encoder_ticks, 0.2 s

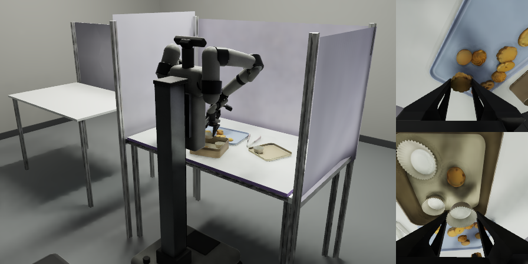R joints -81 14 -110 -105 -32 -9 -42, 278 59 79, -3 11 -99, -25 96 11, 59. L joints -60 33 -73 -81 48 65 -19, 491 172 77, 1 0 -100, -76 -64 -1, 41. Torso joints 640. Base. Camera -1312 -1148 819, 73 59 -34, 63 -78 0
1123,2213,797,852,1683,1945,1567,59,1367,2420,1218,1131,2589,2790,1833,41,640,0,0,2048

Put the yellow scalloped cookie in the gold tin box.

1123,2213,797,848,1684,1945,1567,57,1367,2420,1218,1130,2590,2793,1833,39,640,0,0,2048
